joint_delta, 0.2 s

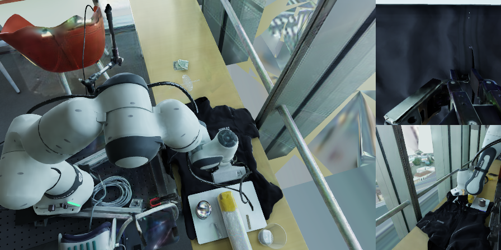R joints -6 50 3 -112 -8 163 -86, 574 -21 31, -1 0 -100, -100 0 1, 19. Camera 361 -319 1133, 11 44 -89, 97 -25 0

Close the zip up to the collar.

R567494497494501504563481
